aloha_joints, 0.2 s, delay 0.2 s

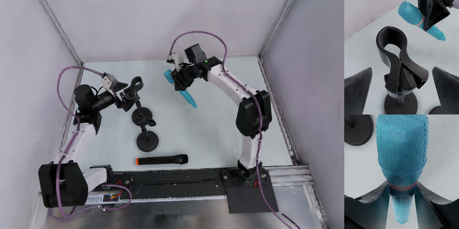R joints 28 111 101 -41 -24 -19, 405 -26 181, 32 62 -72, 84 -54 -9, 34. L joints 2 65 39 18 53 6, 328 180 253, 61 -79 -7, -79 -61 1, 85. Camera -181 15 937, 49 -1 -87, -4 -100 -1
[0.029, 1.134, 0.676, 0.313, 0.928, 0.100, 0.99, 0.494, 1.944, 1.766, -0.722, -0.412, -0.334, 0.39]

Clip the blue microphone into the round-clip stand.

[0.029, 1.134, 0.676, 0.313, 0.928, 0.100, 1.00, 0.490, 2.254, 2.047, -1.204, -0.077, -0.277, 0.00]
